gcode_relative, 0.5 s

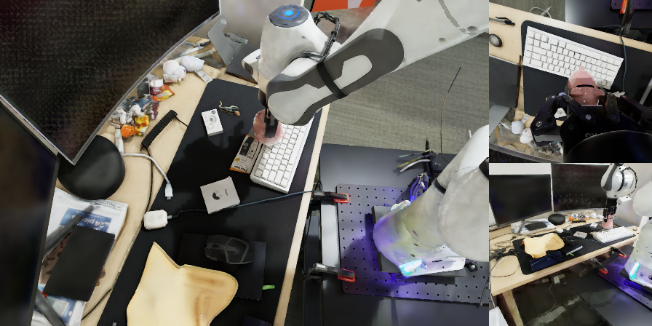R 357 -263 127, 2 0 -100, 2 100 0, 71. Camera 396 226 839, 3 -46 -89, -100 -6 0

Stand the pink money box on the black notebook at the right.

G91 G1 X3.8 Y-58.4 Z-0.1 A0.1 B0.1 C-4.9 S30.9
